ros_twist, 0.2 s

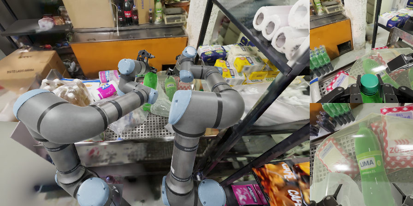R 740 -142 207, 34 20 -92, -14 -96 -26, 88. L 702 11 329, 71 -39 -58, -48 -88 0, 31. Camera -120 -25 940, 65 2 -76, 1 -100 -2

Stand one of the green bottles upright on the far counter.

right_twist: {linear: {x: 0.046, y: 0.035, z: -0.019}, angular: {x: 0.08, y: 0.01, z: -0.04}}
right_gripper: {position: 0.088}
left_twist: {linear: {x: -0.047, y: 0.027, z: 0.022}, angular: {x: 0.00, y: -0.02, z: -0.10}}
left_gripper: {position: 0.000}
